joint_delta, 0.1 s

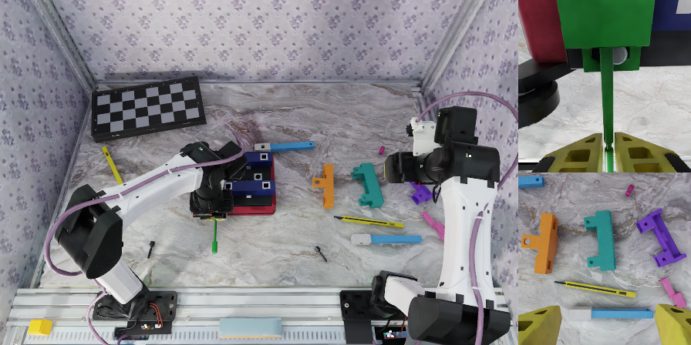R joints -11 65 78 -76 -6 -11, 242 -335 257, 47 1 -88, 2 -100 0, 62. L joints -44 94 72 -69 3 -44, 199 108 100, -6 -1 -100, 2 -100 1, 5. Camera -170 -2 953, 50 0 -86, 0 -100 0

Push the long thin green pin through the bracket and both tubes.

R589526470533487446514 L485473469503500487495
